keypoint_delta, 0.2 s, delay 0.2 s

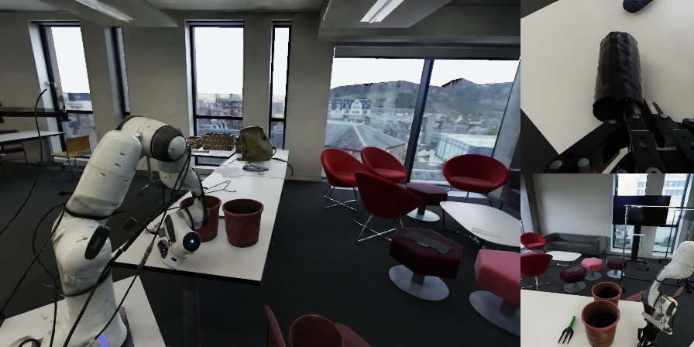R -401 704 1058, -48 57 66, 82 2 57, 7. Camera 735, 1 28 96, 100 -3 0

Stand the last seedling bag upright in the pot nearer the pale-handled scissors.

R514414533502524473487522470
